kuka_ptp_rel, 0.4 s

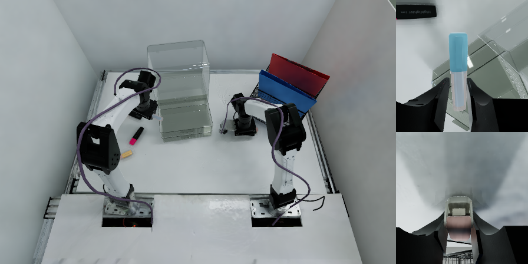R joints 15 119 77 -48 8 -77, 357 -246 12, 2 -15 -99, 99 10 1, 26. L joints -9 100 84 -59 -16 -79, 368 230 148, 31 20 -93, 89 -40 21, 21. Camera -166 17 965, 48 0 -88, 0 -100 0

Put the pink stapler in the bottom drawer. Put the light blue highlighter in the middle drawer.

R: GRIP(15.1)
L: PTP_REL {A1 -9.70, A2 8.61, A3 11.08, A4 -9.30, A5 -3.66, A6 -14.41}
L: GRIP(10.0)
